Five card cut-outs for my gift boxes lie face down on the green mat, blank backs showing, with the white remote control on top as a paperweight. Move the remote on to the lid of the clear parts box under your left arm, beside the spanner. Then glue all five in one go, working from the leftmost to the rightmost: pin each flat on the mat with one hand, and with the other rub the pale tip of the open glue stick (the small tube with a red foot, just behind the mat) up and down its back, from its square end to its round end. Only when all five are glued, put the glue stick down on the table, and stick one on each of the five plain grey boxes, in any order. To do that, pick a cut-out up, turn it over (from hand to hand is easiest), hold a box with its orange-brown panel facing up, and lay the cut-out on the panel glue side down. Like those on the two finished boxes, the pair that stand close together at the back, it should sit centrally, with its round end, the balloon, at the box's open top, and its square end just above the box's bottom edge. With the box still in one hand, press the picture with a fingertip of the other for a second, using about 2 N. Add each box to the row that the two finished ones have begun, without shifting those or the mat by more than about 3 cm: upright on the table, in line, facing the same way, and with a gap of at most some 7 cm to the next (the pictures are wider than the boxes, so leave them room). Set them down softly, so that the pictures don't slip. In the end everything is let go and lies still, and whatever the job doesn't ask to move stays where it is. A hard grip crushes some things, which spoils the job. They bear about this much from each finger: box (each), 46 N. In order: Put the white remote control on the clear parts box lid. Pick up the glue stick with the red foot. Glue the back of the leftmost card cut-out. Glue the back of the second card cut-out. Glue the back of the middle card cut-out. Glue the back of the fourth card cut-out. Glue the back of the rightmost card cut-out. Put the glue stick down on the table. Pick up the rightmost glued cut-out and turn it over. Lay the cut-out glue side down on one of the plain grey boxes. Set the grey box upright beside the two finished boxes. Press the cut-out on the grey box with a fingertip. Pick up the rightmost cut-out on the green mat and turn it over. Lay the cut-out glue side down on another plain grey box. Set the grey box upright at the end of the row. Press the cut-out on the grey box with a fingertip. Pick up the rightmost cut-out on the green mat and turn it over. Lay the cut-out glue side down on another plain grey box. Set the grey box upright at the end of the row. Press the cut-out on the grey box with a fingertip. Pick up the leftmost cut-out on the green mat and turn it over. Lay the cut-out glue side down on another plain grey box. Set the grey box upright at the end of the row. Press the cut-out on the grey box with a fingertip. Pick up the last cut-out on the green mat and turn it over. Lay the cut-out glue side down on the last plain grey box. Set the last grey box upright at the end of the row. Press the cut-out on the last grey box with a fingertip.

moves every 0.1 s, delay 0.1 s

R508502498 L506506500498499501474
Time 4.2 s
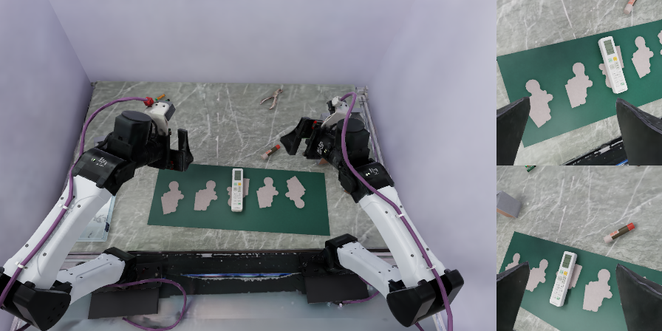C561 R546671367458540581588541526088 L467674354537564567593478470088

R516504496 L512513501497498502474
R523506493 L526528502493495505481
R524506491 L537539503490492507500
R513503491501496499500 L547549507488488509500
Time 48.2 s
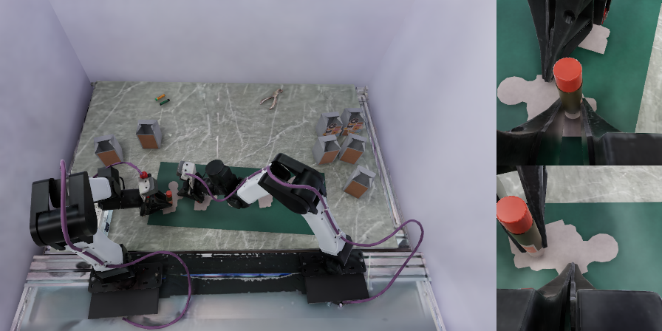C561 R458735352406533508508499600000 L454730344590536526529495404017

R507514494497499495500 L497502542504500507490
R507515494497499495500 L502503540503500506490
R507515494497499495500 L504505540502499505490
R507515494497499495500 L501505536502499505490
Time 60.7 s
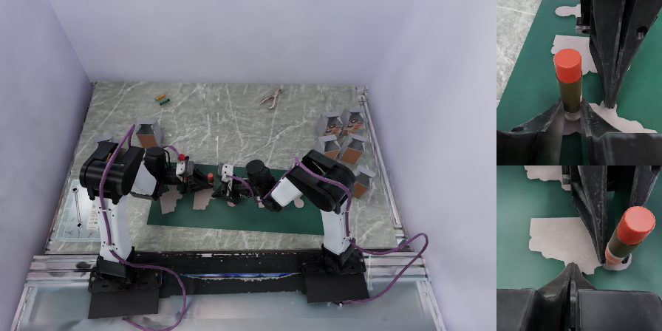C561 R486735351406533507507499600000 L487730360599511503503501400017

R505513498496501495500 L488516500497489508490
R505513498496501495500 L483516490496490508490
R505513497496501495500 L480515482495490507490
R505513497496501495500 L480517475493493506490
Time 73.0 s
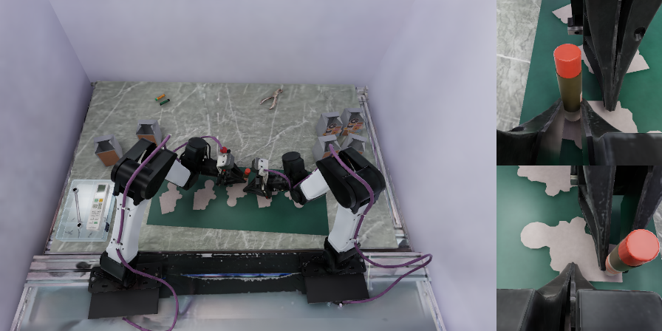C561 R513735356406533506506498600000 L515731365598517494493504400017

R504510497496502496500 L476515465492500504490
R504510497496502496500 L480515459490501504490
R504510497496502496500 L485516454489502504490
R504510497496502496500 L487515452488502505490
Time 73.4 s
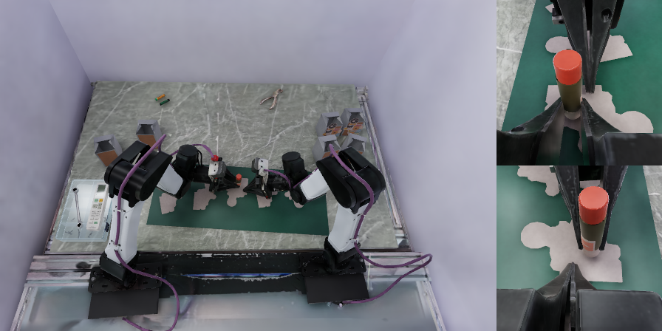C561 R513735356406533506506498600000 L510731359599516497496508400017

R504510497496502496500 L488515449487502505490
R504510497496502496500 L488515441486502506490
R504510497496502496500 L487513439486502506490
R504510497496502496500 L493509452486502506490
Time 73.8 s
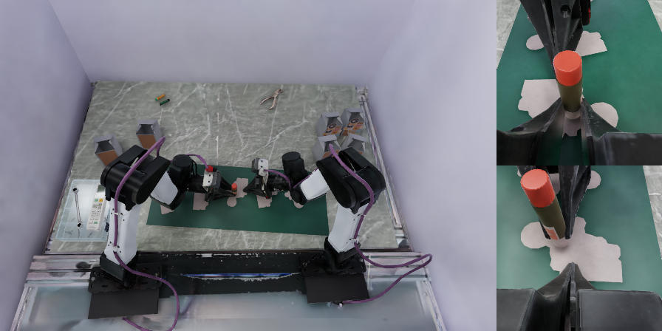C561 R513735356406533506506498600000 L506731349599515497495509401017

R504510498496503496500 L497509477487501505490
R504510498496503496500 L497508490488500505490
R504510498496503496500 L498507505490500504490
R504510498496503496500 L499506515491499504490
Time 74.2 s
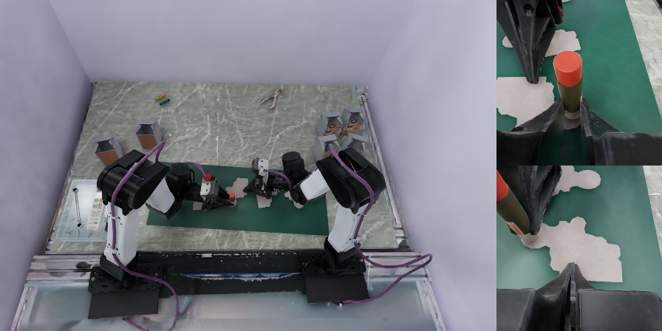C561 R513735356406533506506498600000 L505731344599516495494506400017

R504510498496503496500 L500505524493499504490
R504510498496503496500 L502505531495498504490
R504510498496503496500 L500505535497498503490
R504510498496503496500 L499505534498498503490
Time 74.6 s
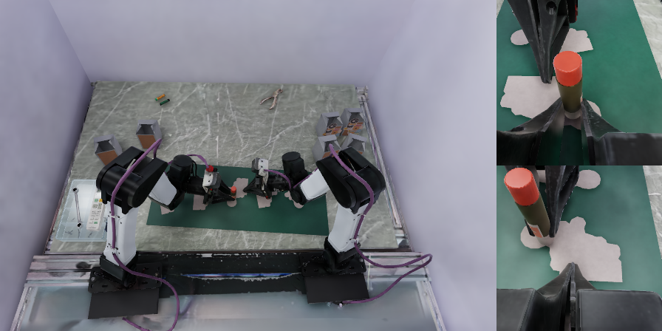C561 R513735356406533506506498600000 L506731350598517494494501400017

R504510498496503496500 L502506532498499502490
R504510498496503496500 L506506531498499502490
R504510498496503496500 L513506530
R504510498496503496500 L516504529498499502490
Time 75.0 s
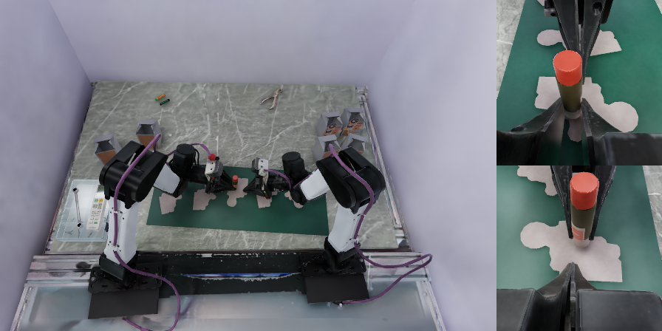C561 R513735356406533506506498600000 L508731359598517494493501400017

R504510498496502496500 L515504525498498503490
R504510498496502496500 L513506520498498503490
R504510498496502496500 L509506505497499503490
R504509498497502497500 L506506493497499503490
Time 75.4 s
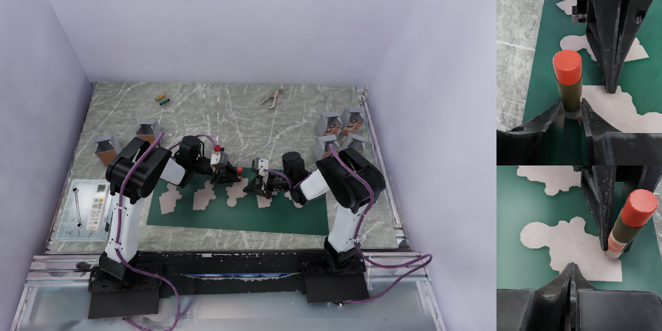C561 R513735356406533506506498600000 L511731367598517494494501400017

R504509498497502497500 L499506480496500503490
R504509498497502497500 L494507470496500503490
R504510497496502496500 L489507461494500503490
R504510497496502496500 L485507458492501504490
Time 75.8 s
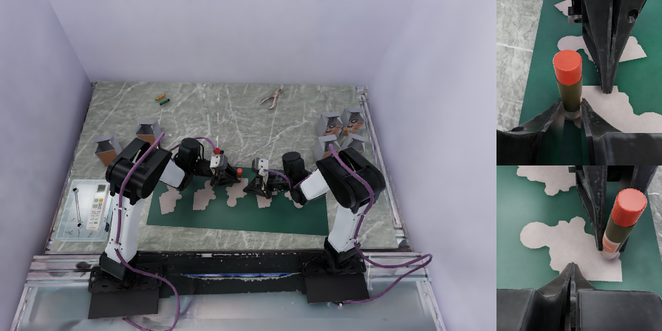C561 R513735356406533506506498600000 L510731364598517495495504400017

R504510497496502496500 L487506457492501504490
R504510498496502496500 L490508456492501504490
R504509498497502496500 L493506454492501503490
R504509498497502497500 L495502453493501503490
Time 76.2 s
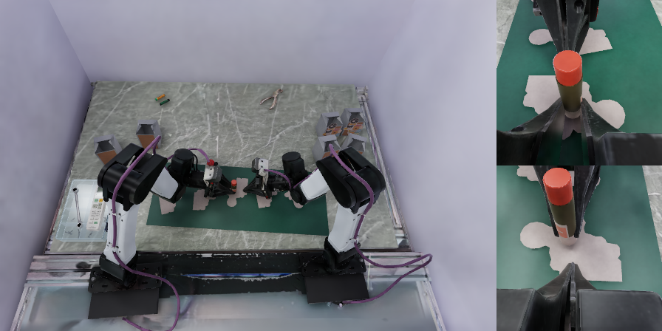C561 R513735356406533506506498600000 L506731353598517495494503400017

R504509498497502496500 L497504459492501503490
R504509499497503496500 L498501465493501503490
R503510498496502496500 L500488481495500502490
R504509499497503496500 L501475489497499501490
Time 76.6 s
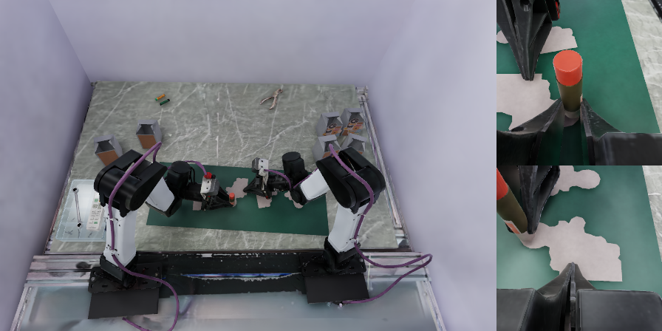C561 R513735356406533506506499600000 L505731342598518493493501400017

R504509499497503496500 L502464497
R504509499497503496500 L503459503502499499490
R504509499497503496500 L502472503
R504509499497503496500 L502488502
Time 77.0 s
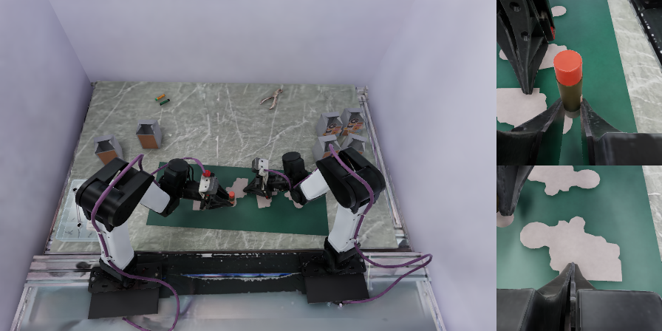C561 R513735356406533506506498600000 L505721340598517493493502400017

R504509499497502496500 L502498503498499502490
R504509498496502497500 L503499504
R504509499497502497500 L500500500500500500490
R504509498497502496500 L500500500
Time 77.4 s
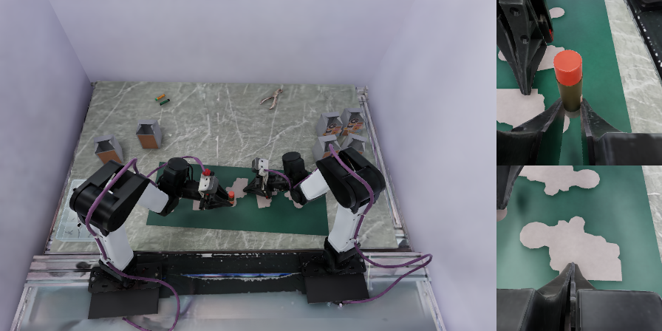C561 R513735356406533506506498600000 L504721340598518493492500400017

R503509497496502496500
R503510497496502496500
R504509499497502497500
R504509498497502497500
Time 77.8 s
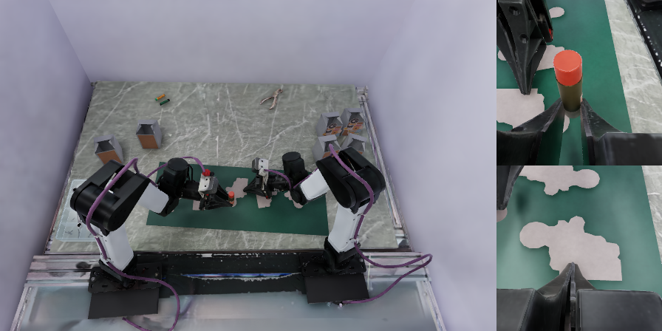C561 R513735356406533506506498600000 L504721339598518493492500400017

R504509498496502496500
R503510497496502496500
R503510497496502496500
R504509498497502497500
R504509498497502497500
R504509498496502496500
R503510497496502496500
R500495500498501498500
R497480504500501500500
R497477504
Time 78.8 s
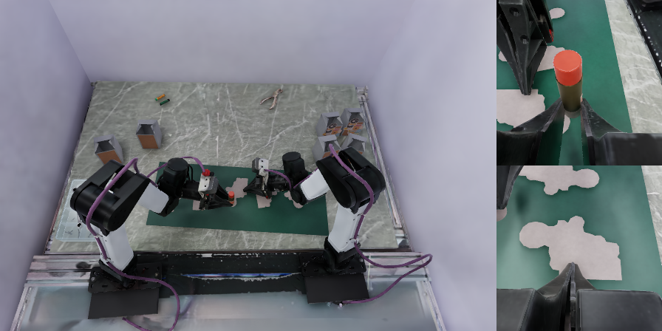C561 R513735356406533507507499600000 L504721340598518493492501400017

R508470502
R518463502503499503500
R522458502505498504500
R515463502507496506500
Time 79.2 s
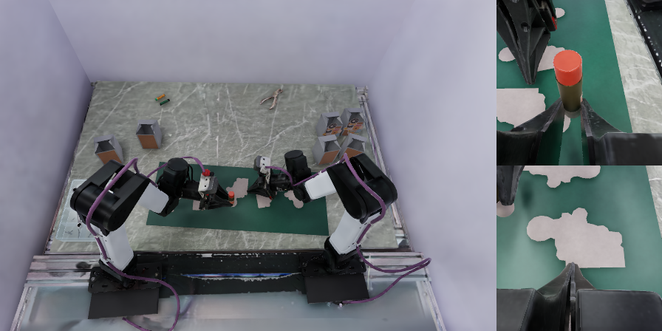C561 R516733355408538507510504599000 L504721340598518493492501400017

R504474496505494505500
R496483494504493505500
R494482497505493506500
R502480501506494507500 L509499501499500501490
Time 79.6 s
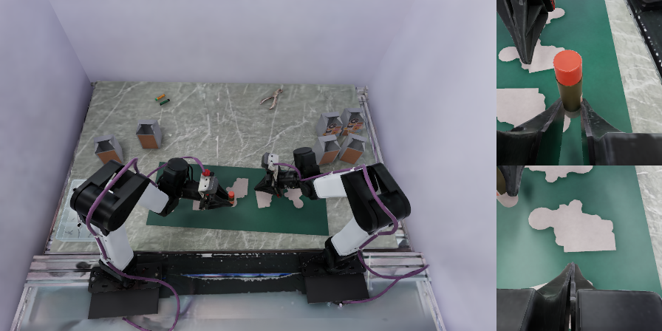C561 R522729356409539510512504599000 L504721340598518493492501400017

R511479502507494507500 L517499502
R523483504506495506500 L532498505
R530486504506495505500 L542497510499498501490
R528488502506495505500 L543496514500497501490
